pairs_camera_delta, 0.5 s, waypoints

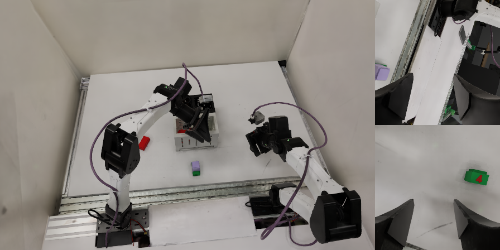R 298 83 988, -26 -6 96, 84 -50 20, 58. L 65 48 865, 80 55 24, 35 -10 -93, 62. Camera 966, -2 -53 -85

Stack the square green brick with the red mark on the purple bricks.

R: position x=+35 y=-46 z=+23 rotation rx=+9.9 ry=-4.0 rz=+10.3 grip=+1 | L: position x=+3 y=-1 z=-1 rotation rx=-0.3 ry=+0.1 rz=+0.3 grip=+1
